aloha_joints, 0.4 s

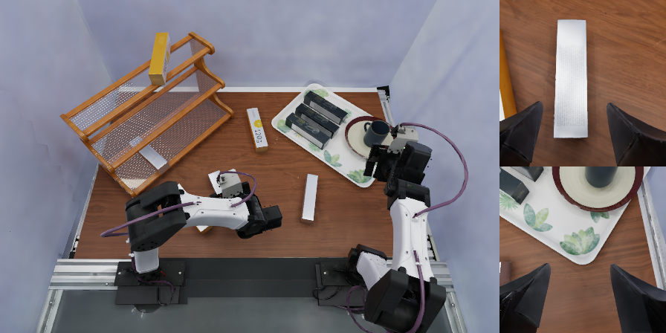R joints -19 53 41 -22 -9 -6, 287 -381 181, 81 -13 -57, -15 -99 0, 67. L joints -72 105 62 -58 -61 -103, 215 76 80, 80 36 -48, 41 -91 2, 69. Camera -168 16 966, 49 -1 -87, 0 -100 1
[-1.264, 1.836, 1.091, -1.007, -1.068, -1.794, 0.80, -0.331, 0.930, 0.716, -0.384, -0.161, -0.101, 0.78]

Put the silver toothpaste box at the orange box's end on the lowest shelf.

[-1.222, 1.933, 0.975, -0.794, -1.132, -1.715, 0.81, -0.331, 0.930, 0.716, -0.387, -0.160, -0.099, 0.78]
